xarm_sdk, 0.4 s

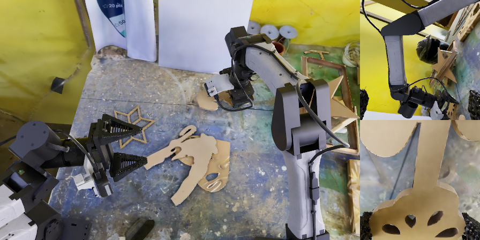R 455 -152 39, 8 4 -100, 92 38 9, 79. L 151 75 277, 18 -98 2, -31 -8 -95, 93. Camera -79 -32 834, 47 4 -88, 9 -100 0
right.set_servo_cartesian([455.3, -152.2, 38.9, 175.0, -0.4, 112.4])
right.set_gripper_position(711)
left.set_servo_cartesian([151.4, 74.6, 277.5, -88.5, -18.7, -170.3])
left.set_gripper_position(842)

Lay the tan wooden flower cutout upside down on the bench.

right.set_servo_cartesian([442.7, -163.2, 33.3, 179.4, 0.2, 113.9])
right.set_gripper_position(344)
left.set_servo_cartesian([151.3, 74.5, 277.4, -88.5, -18.7, -170.2])
left.set_gripper_position(850)
